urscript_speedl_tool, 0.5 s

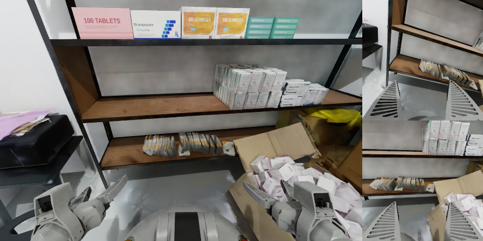R 283 436 326, -1 40 91, 100 -3 3, 119. L -248 429 320, -3 39 92, 95 -28 15, 119. Base. Camera 387, 0 49 87, 100 0 0

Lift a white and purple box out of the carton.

speedl(in_tool([0.000, 0.000, 0.000, 0.00, 0.00, 0.00]), a=5) # right
rq_move(3) # right
speedl(in_tool([0.000, 0.000, 0.000, 0.00, 0.00, 0.00]), a=5) # left
rq_move(2) # left
set_base([0.037, 0.008, 0.001])
